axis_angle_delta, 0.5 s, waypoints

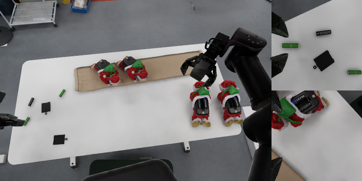R 537 -300 162, -10 9 -99, 60 80 1, 94. L 382 553 60, 25 -10 -96, -38 -93 0, 39. Camera 152 -10 922, 41 -2 -91, -1 -100 1

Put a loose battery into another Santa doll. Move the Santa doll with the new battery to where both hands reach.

right position: -0.7 -6.3 -1.5; rotation: -0.13 -0.27 0.95 28.7; gripper: 9.4
left position: 0.0 0.0 0.0; rotation: -0.60 -0.10 -0.79 0.1; gripper: 3.9
